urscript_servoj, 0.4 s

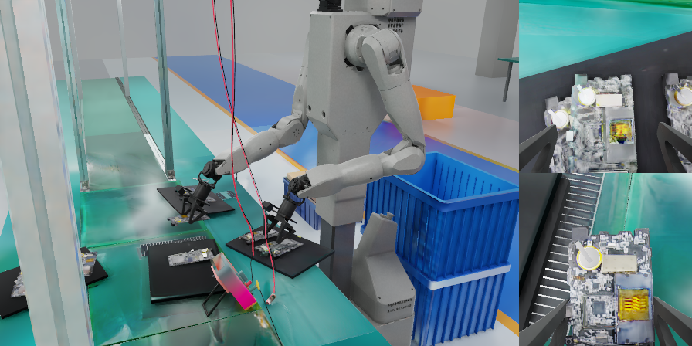R joints -20 6 20 58 -17 -42 -18, 694 1 90, 56 7 -83, 12 -99 0, 71. L joints -20 12 -13 -100 27 36 -31, 428 224 62, 59 16 -79, 16 -98 -8, 90. Torso joints -135. Base. Camera 1069 1677 895, -35 -87 -34, -93 38 0
servoj([-0.3508, 0.0988, 0.3472, 1.0060, -0.2908, -0.7412, -0.3118]) # right
rq_move(52) # right
servoj([-0.3484, 0.2175, -0.2235, -1.7371, 0.4796, 0.6302, -0.5397]) # left
rq_move(1) # left
set_torso([-0.135])
set_base([0.000, 0.000, 0.0000])

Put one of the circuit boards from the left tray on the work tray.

rq_move(73) # right
servoj([-0.3511, 0.2465, -0.2317, -1.7390, 0.5052, 0.6326, -0.5438]) # left
rq_move(0) # left
